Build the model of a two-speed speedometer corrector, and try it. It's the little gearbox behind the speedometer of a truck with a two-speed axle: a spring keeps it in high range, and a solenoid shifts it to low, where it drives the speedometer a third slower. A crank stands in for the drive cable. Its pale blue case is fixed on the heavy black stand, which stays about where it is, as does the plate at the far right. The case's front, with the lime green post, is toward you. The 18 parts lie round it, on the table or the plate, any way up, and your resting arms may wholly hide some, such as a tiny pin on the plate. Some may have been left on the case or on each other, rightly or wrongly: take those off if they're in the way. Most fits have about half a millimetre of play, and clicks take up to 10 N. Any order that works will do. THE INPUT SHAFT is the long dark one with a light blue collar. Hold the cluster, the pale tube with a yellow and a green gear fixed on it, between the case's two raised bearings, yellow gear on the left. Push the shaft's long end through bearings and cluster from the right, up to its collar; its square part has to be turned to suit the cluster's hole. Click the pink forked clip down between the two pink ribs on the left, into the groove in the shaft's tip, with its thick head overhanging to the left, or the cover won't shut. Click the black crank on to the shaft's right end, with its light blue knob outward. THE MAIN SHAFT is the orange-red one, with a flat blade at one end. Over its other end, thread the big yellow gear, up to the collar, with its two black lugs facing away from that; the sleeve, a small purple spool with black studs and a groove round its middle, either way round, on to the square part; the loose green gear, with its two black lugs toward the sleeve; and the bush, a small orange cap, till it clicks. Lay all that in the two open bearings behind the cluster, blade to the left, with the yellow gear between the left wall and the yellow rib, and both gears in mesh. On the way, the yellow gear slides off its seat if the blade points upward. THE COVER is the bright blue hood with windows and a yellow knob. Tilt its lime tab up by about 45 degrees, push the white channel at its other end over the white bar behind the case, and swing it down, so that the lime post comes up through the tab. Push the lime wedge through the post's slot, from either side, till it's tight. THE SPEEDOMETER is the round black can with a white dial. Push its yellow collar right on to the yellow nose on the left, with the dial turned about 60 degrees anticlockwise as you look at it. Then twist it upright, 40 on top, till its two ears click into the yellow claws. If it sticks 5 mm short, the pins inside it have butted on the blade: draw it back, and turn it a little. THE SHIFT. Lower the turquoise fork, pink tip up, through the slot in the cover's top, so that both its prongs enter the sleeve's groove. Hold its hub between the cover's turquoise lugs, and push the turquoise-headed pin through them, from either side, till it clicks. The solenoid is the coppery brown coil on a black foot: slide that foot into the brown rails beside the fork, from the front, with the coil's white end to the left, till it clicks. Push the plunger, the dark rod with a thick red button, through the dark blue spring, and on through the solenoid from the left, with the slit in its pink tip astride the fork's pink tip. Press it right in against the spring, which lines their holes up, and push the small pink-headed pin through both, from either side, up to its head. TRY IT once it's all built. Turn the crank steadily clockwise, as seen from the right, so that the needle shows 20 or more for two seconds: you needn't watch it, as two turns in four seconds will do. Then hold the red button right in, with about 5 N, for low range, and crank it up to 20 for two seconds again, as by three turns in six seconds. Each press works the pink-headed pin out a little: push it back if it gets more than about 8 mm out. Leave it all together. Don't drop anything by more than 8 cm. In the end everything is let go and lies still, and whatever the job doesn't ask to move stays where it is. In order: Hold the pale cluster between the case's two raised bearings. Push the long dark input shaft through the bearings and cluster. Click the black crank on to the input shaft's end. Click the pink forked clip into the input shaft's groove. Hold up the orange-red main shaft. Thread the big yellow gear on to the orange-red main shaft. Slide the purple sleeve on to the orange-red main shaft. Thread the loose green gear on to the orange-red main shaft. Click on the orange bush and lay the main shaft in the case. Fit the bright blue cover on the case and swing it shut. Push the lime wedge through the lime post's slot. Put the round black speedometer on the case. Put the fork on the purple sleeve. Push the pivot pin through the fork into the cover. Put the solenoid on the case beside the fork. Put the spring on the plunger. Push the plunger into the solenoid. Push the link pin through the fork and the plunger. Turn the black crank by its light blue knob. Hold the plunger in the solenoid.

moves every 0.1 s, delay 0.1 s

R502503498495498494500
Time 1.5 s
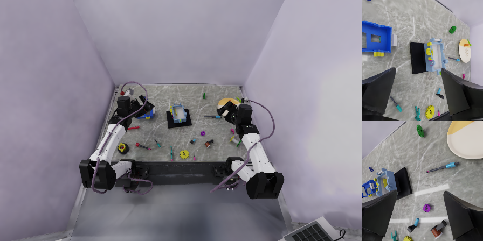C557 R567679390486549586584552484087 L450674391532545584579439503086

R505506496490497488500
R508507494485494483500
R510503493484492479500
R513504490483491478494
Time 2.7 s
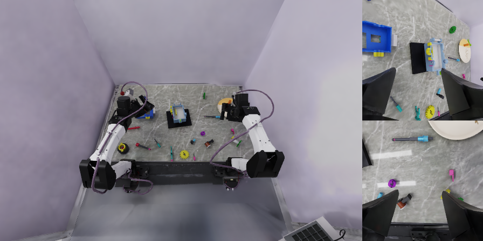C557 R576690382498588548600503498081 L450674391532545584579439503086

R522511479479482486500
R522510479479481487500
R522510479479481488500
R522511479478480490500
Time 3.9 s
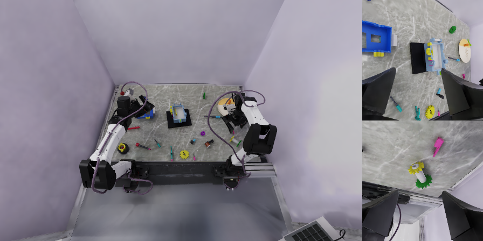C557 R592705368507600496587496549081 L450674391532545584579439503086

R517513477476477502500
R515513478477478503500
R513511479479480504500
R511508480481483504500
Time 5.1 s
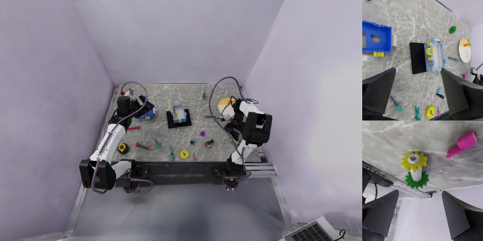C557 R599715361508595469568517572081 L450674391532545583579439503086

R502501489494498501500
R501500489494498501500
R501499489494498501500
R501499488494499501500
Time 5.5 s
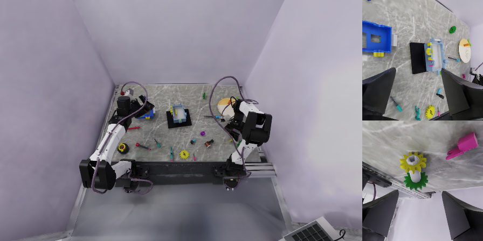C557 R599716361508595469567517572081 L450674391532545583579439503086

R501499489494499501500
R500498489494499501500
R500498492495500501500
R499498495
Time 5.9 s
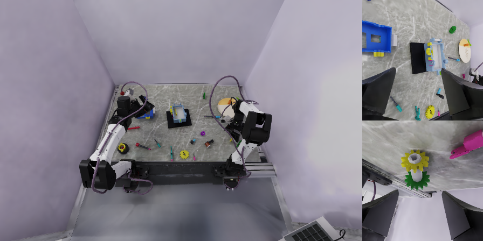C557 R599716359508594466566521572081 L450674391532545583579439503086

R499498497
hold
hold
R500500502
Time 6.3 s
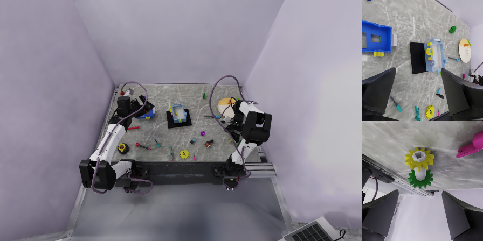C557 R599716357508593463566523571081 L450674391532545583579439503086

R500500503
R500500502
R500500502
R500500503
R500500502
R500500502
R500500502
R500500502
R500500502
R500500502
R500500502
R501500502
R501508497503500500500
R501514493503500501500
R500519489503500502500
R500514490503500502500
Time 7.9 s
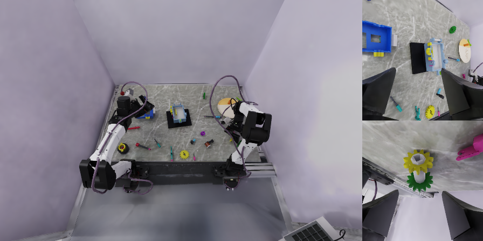C557 R600719355507593463567523571081 L450674391532545583579439503086

R501512495504499501500
R501510498504499501500
R501510497503498501500
R501510496
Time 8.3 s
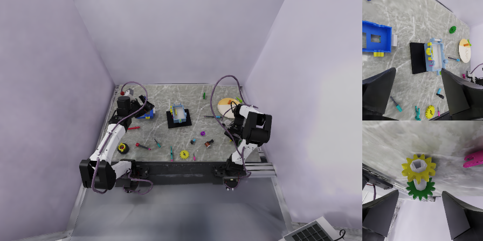C557 R600722354507593465568521571081 L450674391532545583579439503086

R501508496
R501508496
R502509495
R501507495
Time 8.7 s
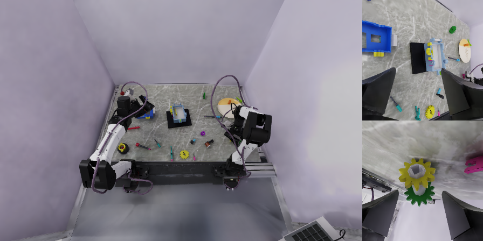C557 R601725354507594466567521571081 L450674391532545583579439503086

R501505496
R500503497
R500502497
R500502496
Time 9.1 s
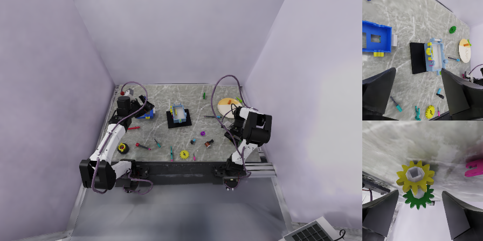C557 R601725354507594467567520571081 L450674391532545583579439503086

R499501496
R499501496
hold
hold
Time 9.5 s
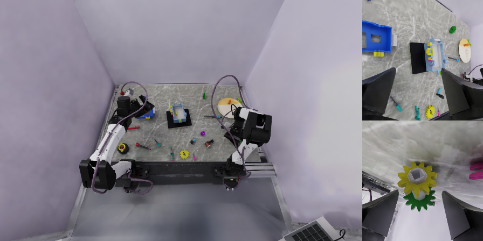C557 R601726352507594466566522572081 L450674391532545583579439503086

hold
hold
hold
R500500500500501500460
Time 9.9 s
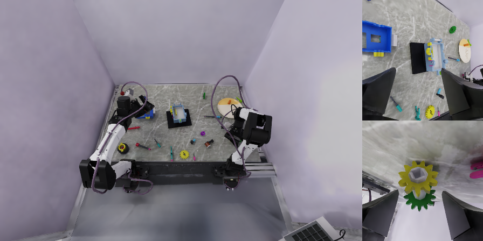C557 R601726353507594466566521572081 L450674391532545583579439503086

R500500500500501500460
R500500500500501500460
R500500500500501500460
R500500500500501500460
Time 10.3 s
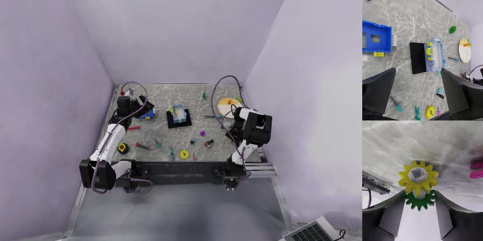C557 R601726353507594466566521572054 L450674391532545583579439503086

R500500500500501500460
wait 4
R500486500 L500500499493501497500
R500473500 L501500498486502495500
R490465503507498498490 L502499497480503492500
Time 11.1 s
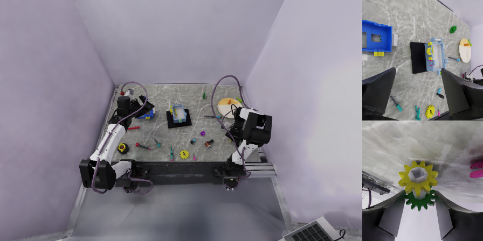C557 R601723353507594467566520572054 L449677392532551580579439508086

R481461506514496496490 L505492495478504489500
R468465506519494495490 L508491491477505487500
R460470505521493495490 L509493487476505486500
R469484500512497498490 L509495487482504489500
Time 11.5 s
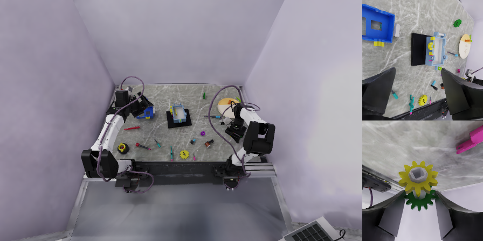C557 R595713356513598488562502579054 L449676392537562569573435519086

R469488502512499499490 L510495486482503489500
R468490506514500499490 L509492486483503489500
R469491506514499499490 L508489491485502489500
R464488510517498500490 L507489491485502489460
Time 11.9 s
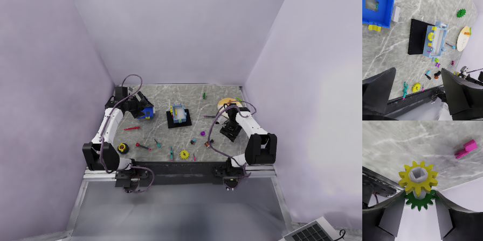C557 R584709356513599501558491581054 L449676390543569558568433530086

R464487513519500501490 L508491489484502488460
R464489514518500501490 L509490489485502488460
R460489516519499502490 L509489490484501488487
R460488517519500503490 L509489489484501488492
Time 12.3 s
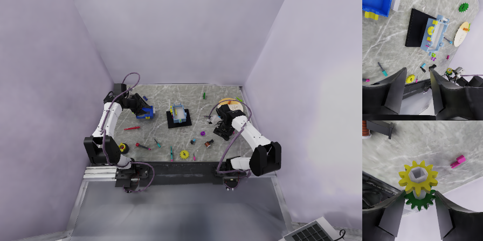C557 R573705358510598517554481582054 L450676389548573548562433540037

R459488518520501503490 L509488489484500487500
R457487520521501504490 L508489489484500487500
R455485522522501506490 L509489488484499487500
R454484524522501507490 L509488489483499487500
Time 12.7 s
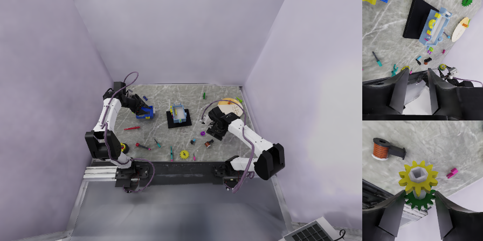C557 R561702360506595531551471581054 L450676388554575538556434551036

R452483525522501509490 L510487489484499486500
R450481526523501510490 L509487490484499486500
R447479527523500511490 L509487489483498486500
R459481525519501509490 L508487491487499489500
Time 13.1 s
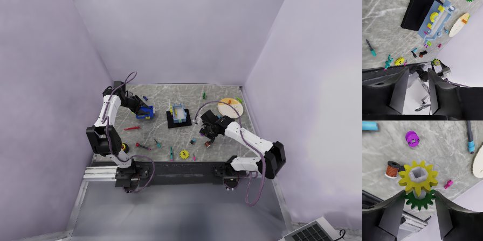C557 R548700362498590544550462578054 L451676386559575529549438561036

R457481526519501510490 L509486491487498488500
R454480527519501512490 L509486491487498488500
R446478528521500513490 L509486491485497486500
R454480524518500512490 L508487493488498489500
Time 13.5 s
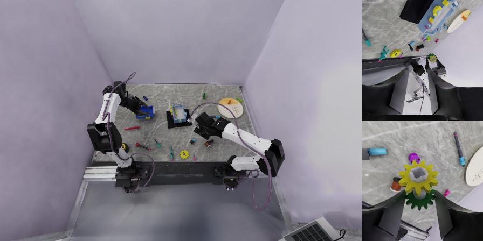C557 R538699364491584554550457575054 L452676385564574522543442569036

R453478525518500513490 L508487493488498488500
R451477526519500515490 L509485493487497488500
R444476526520498516490 L509484493486496486500
R438475525521497518490 L509485493484495485500
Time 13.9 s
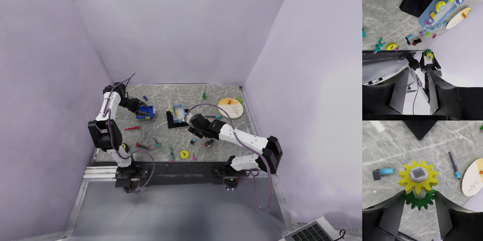C557 R528697368483577562551453572054 L453676384568571517537446576036

R437473525521497520490 L510485493483495485500
R440473525520497520490 L510485493483495485500
R440474524519497521490 L510485493482495485500
R439475523519496521490 L510484493481494484500
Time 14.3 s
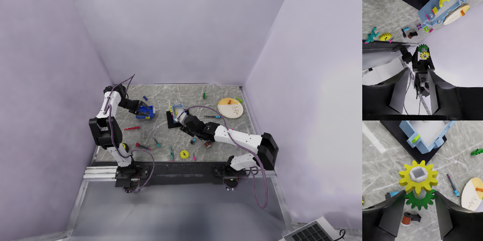C557 R513693371469565569554452569054 L454676384574567511529454584036

R444476520518496520490 L510484494482494485500
R443476519518494521490 L517486493486495487500
R444476518518494522490 L525489493490497489500
R450477516516494521490 L526491492493498491500
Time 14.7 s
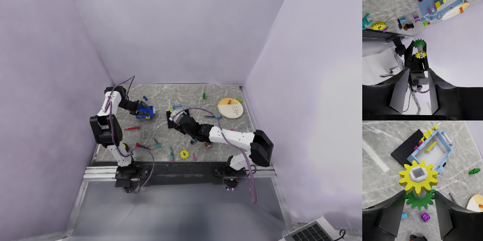C557 R500690375457552574558453567054 L456675383578562507521462590036

R446476514516492523490 L522491492495499493500
R443473513516490525490 L514486494498499494500
R451474510514491522490 L508483495500499494500
R451474509514490524490 L507483494500499494500
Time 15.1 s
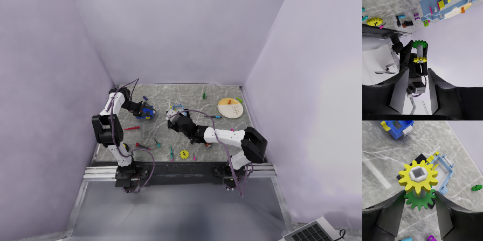C557 R487689379444537575561457566054 L459677383579561505521465592036

R454472508513490525490 L507483493500500494500
R459473507512491523490 L507483493500500495500
R462474506511491523490 L506485492500500495500
R466473504511491522490 L505489493499500497500
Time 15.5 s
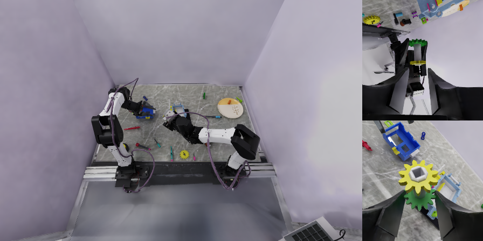C557 R478687380436525572562462568054 L460674383581558507519463591036

R468473503511491522490 L503495495498500498500
R476477503509493518490 L502500497497500499500
R480478503508494517490 L500503499
R483477503507494517490 L500504499
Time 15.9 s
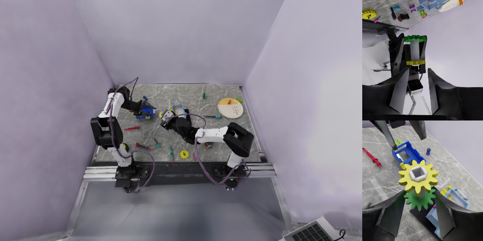C557 R472685381429514568561466571054 L461672382582557507518463591036

R483478503507494517490 L499504500
R484481502506494516490 L499503501
R485482501506494517490 L499502501
R485481500506494517490 L499502502
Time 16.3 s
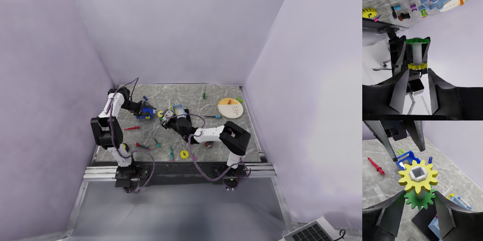C557 R468684382425506565561469573054 L461672381582556506518464592036

R486481500506494517490 L499502502
R489482499505496514490 L499502502
R492482499504497512490 L499502502
R494482499504498510490 L499502502
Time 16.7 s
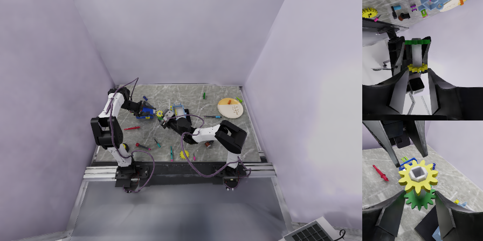C557 R466683382422500563560472575054 L461672381582556506518464592036

R495484499504498509490 L500502502
R496485499504499508490 L499502502
R496486500503499508490 L500502501
R497488500503499507490 L500501501
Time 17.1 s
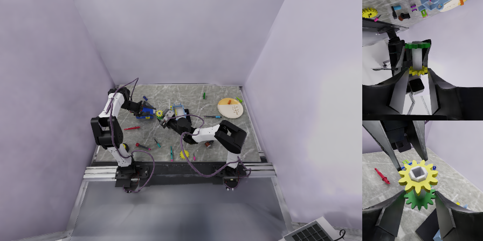C557 R466681382422497562560473575054 L461673381582556506518465592036

R498489500502499506490
R499490500502500504490
R499492500502500503490
R500495500
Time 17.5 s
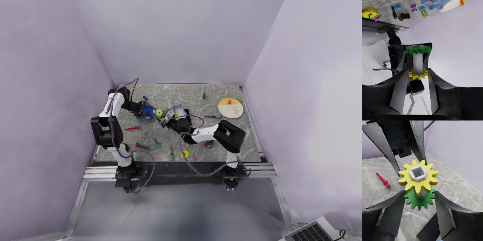C557 R465679382421493561561475575054 L461673381582556506518465592036

R500498500
hold
hold
R500502500
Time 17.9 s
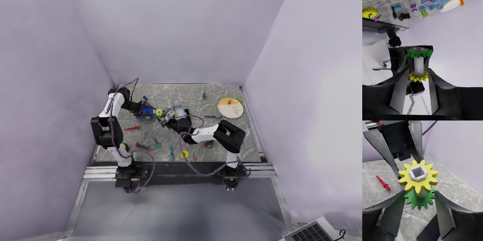C557 R465678382421491561561475575054 L461673382582557506518464592036

R500502500
R500502500
R500502500
hold
R500502500
hold
R500502500
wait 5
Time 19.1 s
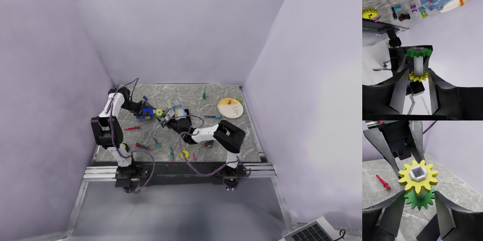C557 R465679382421492561561475575054 L461673382582557506518464592036

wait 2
L501499498499500500500
L503499497499500501500
L509501496
L513502496
L511502496
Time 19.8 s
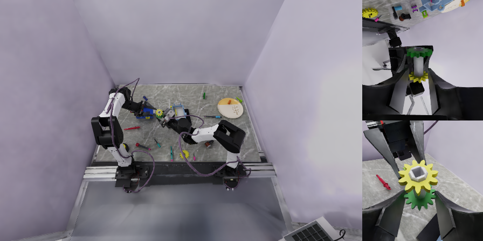C557 R465679382421492561561475575054 L463673381582557504519466592036

L510502495
L508501495
L509501494
L509501494
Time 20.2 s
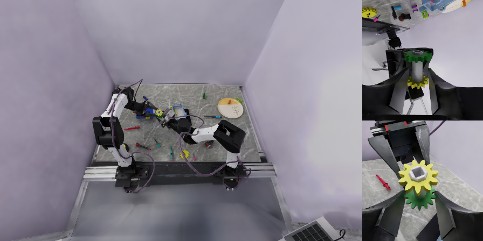C557 R465679382421492561561475575054 L467674381582558504519466592036

L507501494
L506501495
L506501495
L505500495
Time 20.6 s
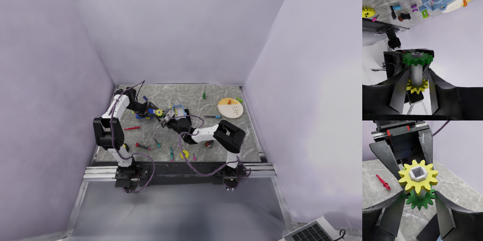C557 R465679382421492561561475575054 L469675381582558504519467592036

L503500495
L501499495
L499499495
L499499494
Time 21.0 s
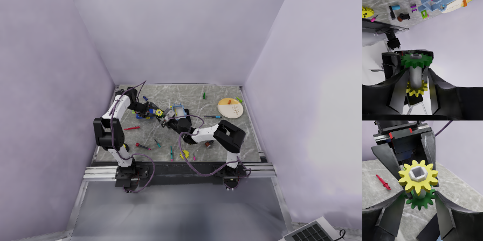C557 R465679382421492561561475575054 L470675381582558504519467592036

L499499494
L499499495
L499499497
hold
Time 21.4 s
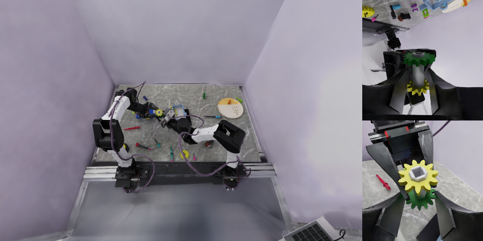C557 R465679382421492561561475575054 L470675380582558505519466592036

hold
hold
hold
L500501501500500500464
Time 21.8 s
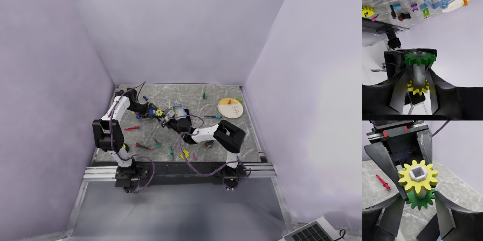C557 R465679382421492561561475575054 L470675380582558505519466592036

L500501501500500500463
L500501501499500500476
L500501500499501500481
L500501500499501500481
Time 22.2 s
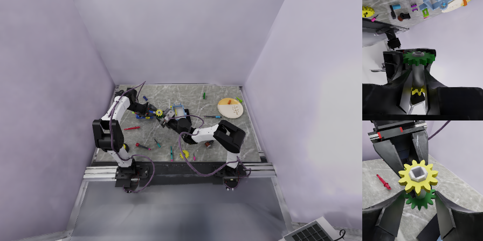C557 R465679382421492561561475575054 L470675380582558505518466592020

L500501500499500500481
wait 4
R500499500500500500514
R500499500500500500514
R500499500500500500514
hold
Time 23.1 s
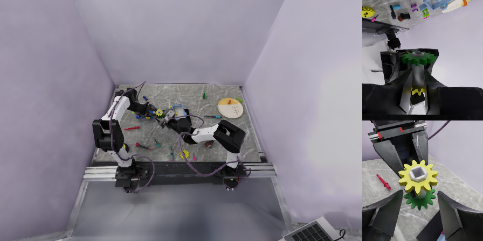C557 R465679382421492561561475575067 L470675380581558505518466592020

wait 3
R505497495
R510496490
R516494486
R521492483
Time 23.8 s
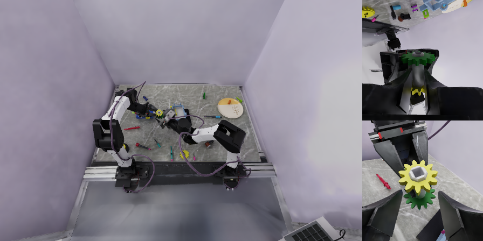C557 R467679380421493561561475575067 L470675380581558505518466592020

R525487479501501499500 L500499501506506501490
R527488476501501498500 L501500501512511502490
R531495481501503489500 L501500502518516503490
R533503489501505481500 L502500501521518504490
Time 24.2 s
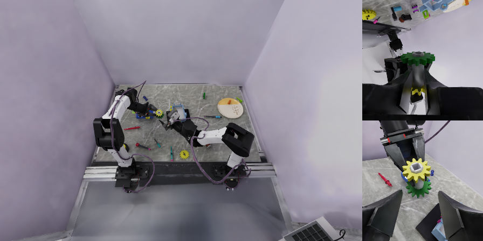C557 R473674375422492562561474574067 L470676381581558504524461589020

R536511497500506473500 L503499499522520505490
R540520500499506469500 L503500498522521505490
R544528504497505465463 L503500499522521505490
R547530506495504464463 L503502499522521505490
